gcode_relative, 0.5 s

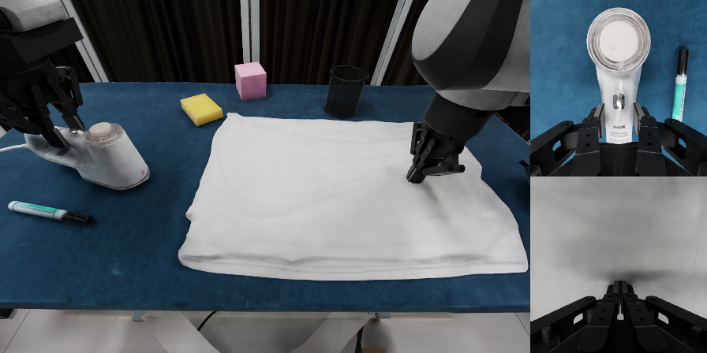R 394 -292 23, 0 0 -100, -100 1 0, 1. L 398 317 95, -1 -1 -100, -99 15 1, 31. Camera 80 -20 335, 69 1 -72, 3 -100 1

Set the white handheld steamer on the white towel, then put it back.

T1 G91 G1 X0.0 Y0.0 Z0.0 A0.0 B0.0 C0.0 S0.4
T2 G91 G1 X-0.3 Y-124.2 Z11.3 A0.0 B0.0 C0.0 S0.0
